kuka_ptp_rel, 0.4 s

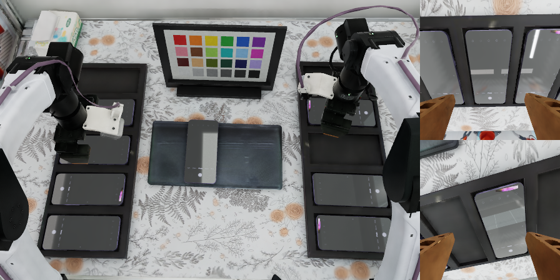R joints 5 127 107 -68 0 -70, 441 -269 70, 4 1 -100, 96 -27 3, 91. L joints -2 109 86 -67 -1 89, 357 296 92, -1 -1 -100, -100 0 1, 88. Camera -6 -3 863, 42 3 -91, 2 -100 -2

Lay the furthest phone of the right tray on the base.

R: PTP_REL {A1 -2.76, A2 6.93, A3 9.90, A4 -2.86, A5 0.24, A6 -10.96}
R: GRIP(91.8)
L: GRIP(88.1)
